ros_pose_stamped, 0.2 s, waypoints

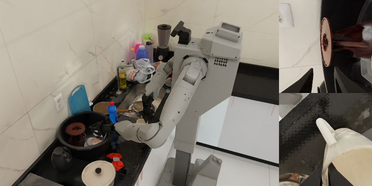R 296 131 265, 1 2 -100, 59 80 2, 8. L 577 441 356, 97 14 -21, -20 -4 -98, 30. Camera -195 1475 1504, 31 -76 -56, -93 -38 0
right_pose: {position: {x: 0.2956, y: 0.1306, z: 0.2647}, orientation: {x: 0.313, y: 0.950, z: 0.012, w: 0.000}}
right_gripper: {position: 0.0076}
left_pose: {position: {x: 0.5766, y: 0.4409, z: 0.3559}, orientation: {x: -0.590, y: 0.506, z: -0.415, w: 0.473}}
left_gripper: {position: 0.0305}

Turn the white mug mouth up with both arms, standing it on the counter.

right_pose: {position: {x: 0.2975, y: 0.1307, z: 0.2618}, orientation: {x: 0.316, y: 0.949, z: 0.009, w: 0.004}}
right_gripper: {position: 0.0000}
left_pose: {position: {x: 0.5817, y: 0.4424, z: 0.3550}, orientation: {x: -0.587, y: 0.505, z: -0.412, w: 0.480}}
left_gripper: {position: 0.0300}
